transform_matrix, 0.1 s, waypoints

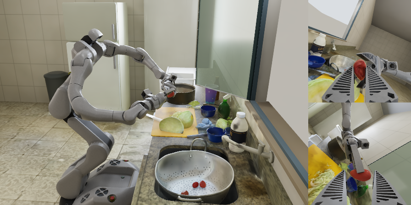R 526 -111 371, 46 89 -2, 47 -23 85, 79. L 530 -97 371, 13 -99 -2, -89 -12 45, 32. Camera 604 -1763 920, -10 93 -34, 99 11 0
right matrix: -0.750 0.474 0.461 0.526 0.401 -0.228 0.887 -0.111 0.525 0.851 -0.019 0.371; gripper: 0.079
left matrix: 0.447 -0.885 0.131 0.530 0.042 -0.125 -0.991 -0.097 0.894 0.449 -0.019 0.371; gripper: 0.032

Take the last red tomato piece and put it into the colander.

right matrix: -0.743 0.480 0.467 0.527 0.404 -0.235 0.884 -0.108 0.534 0.845 -0.019 0.370; gripper: 0.080
left matrix: 0.458 -0.877 0.146 0.532 0.040 -0.143 -0.989 -0.097 0.888 0.458 -0.030 0.370; gripper: 0.031
